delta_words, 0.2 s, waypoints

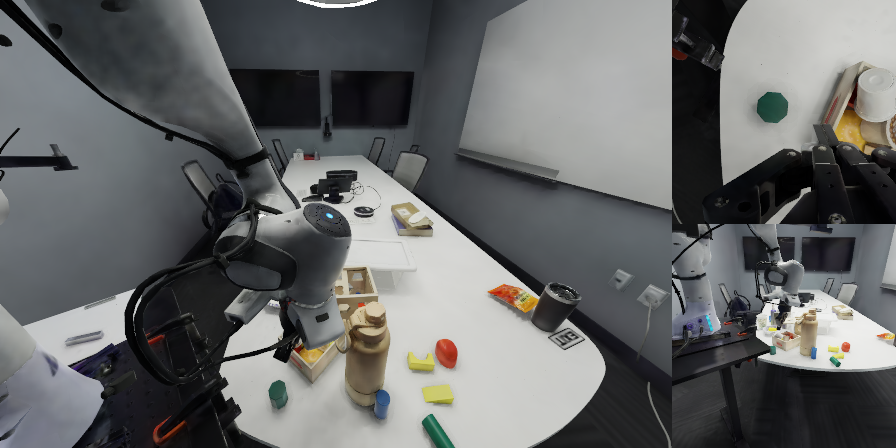R -107 447 290, -28 95 11, 27 -3 96, 3. Camera 597, 0 45 89, 100 1 0

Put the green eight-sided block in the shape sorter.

R left 6 down 31 near 12 cw 1 tipleft 1 open 41
